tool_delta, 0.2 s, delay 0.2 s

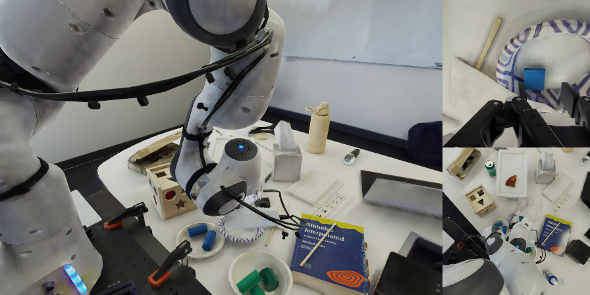R 70 552 630, 10 91 40, -99 10 0, 43. Camera 622, -1 44 90, 100 2 0

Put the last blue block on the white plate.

R498499528500500500499
